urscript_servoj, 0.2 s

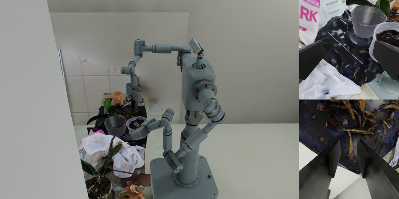R joints 3 89 7 -75 90 97 42, 441 -38 56, 1 1 -100, 53 -85 0, 29. L joints 42 78 69 123 127 133 15, 485 351 146, 58 -50 -64, -65 -76 1, 88. Camera 499 1558 1219, -9 -82 -56, -99 11 0
servoj([0.0487, 1.5606, 0.1235, -1.3034, 1.5790, 1.6942, 0.7299]) # right
rq_move(170) # right
servoj([0.7290, 1.3657, 1.2013, 2.1503, 2.2225, 2.3157, 0.2561]) # left
rq_move(0) # left

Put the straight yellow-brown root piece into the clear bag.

servoj([0.0363, 1.5527, 0.1144, -1.3081, 1.5716, 1.6781, 0.7241]) # right
rq_move(173) # right
rq_move(1) # left
